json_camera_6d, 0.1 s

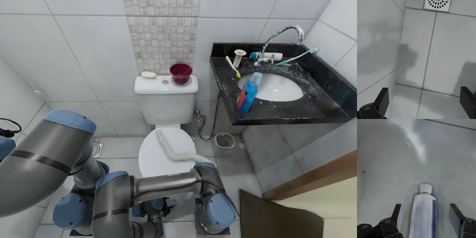R -64 632 1093, 60 29 74, 36 73 -58, 61. L -797 212 726, -16 53 83, 97 -7 23, 88. Camera 1300, 2 -62 -78
{"right": {"position": [-0.064, 0.632, 1.093], "rotation": [0.712, -0.615, -0.337, 0.361, 0.733, -0.576], "gripper": 0.061}, "left": {"position": [-0.797, 0.212, 0.726], "rotation": [-0.180, -0.842, 0.508, 0.970, -0.068, 0.231], "gripper": 0.088}}

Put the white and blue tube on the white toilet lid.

{"right": {"position": [-0.067, 0.631, 1.092], "rotation": [0.707, -0.597, -0.379, 0.317, 0.746, -0.585], "gripper": 0.063}, "left": {"position": [-0.797, 0.212, 0.726], "rotation": [-0.180, -0.842, 0.508, 0.971, -0.068, 0.231], "gripper": 0.088}}
